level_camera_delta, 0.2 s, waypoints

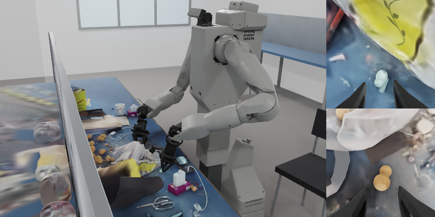R -141 847 1679, -10 75 -65, -99 1 17, 38. L 2 851 1439, -31 95 -3, -7 1 100, 35. Camera 879, 0 34 94, 100 0 0

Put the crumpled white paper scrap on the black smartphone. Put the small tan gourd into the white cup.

R499505494 L496506500500500501499
